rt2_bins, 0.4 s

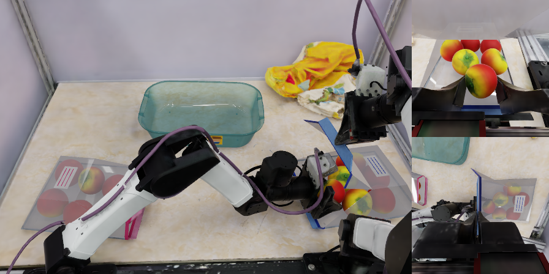R 198 -296 218, 60 25 -76, 13 -97 -23, 4. L 180 -317 36, 13 -98 -14, -99 -13 1, 66. Camera -332 30 750, 72 -4 -69, -6 -100 0

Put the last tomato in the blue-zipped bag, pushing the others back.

0 128 127 128 128 128 128 255 128 128 128 128 128 128 178
